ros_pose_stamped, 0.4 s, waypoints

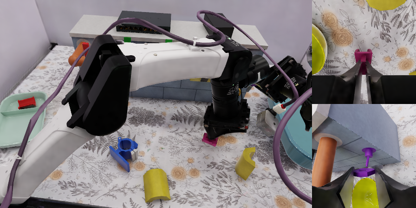R 421 -255 147, 92 31 -23, 8 -74 -66, 38. L 258 -134 69, -8 -30 -95, -96 29 -1, 8. Camera -113 2 519, 72 5 -69, 11 -99 4
right_pose: {position: {x: 0.4210, y: -0.2550, z: 0.1474}, orientation: {x: -0.767, y: 0.167, z: -0.533, w: 0.316}}
right_gripper: {position: 0.0378}
left_pose: {position: {x: 0.2577, y: -0.1338, z: 0.0693}, orientation: {x: 0.586, y: -0.795, z: 0.097, w: 0.123}}
left_gripper: {position: 0.0077}

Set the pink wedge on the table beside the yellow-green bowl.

right_pose: {position: {x: 0.4154, y: -0.2532, z: 0.1373}, orientation: {x: -0.776, y: 0.168, z: -0.517, w: 0.320}}
right_gripper: {position: 0.0000}
left_pose: {position: {x: 0.2586, y: -0.1358, z: 0.0579}, orientation: {x: 0.578, y: -0.798, z: 0.090, w: 0.144}}
left_gripper: {position: 0.0000}
